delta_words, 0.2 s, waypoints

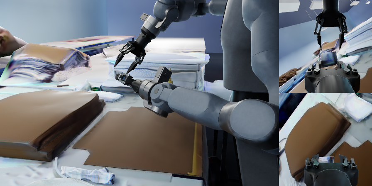R -75 185 1110, -61 79 -2, 66 52 54, 67. L -77 217 1062, -55 -4 83, 68 56 47, 49. Camera 398, 0 25 97, 100 1 0

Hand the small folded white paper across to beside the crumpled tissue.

R left 5 up 3 away 20 tipaway 2 open 1 L right 11 down 5 near 32 tipaway 1 ccw 2 tipright 3 close 11
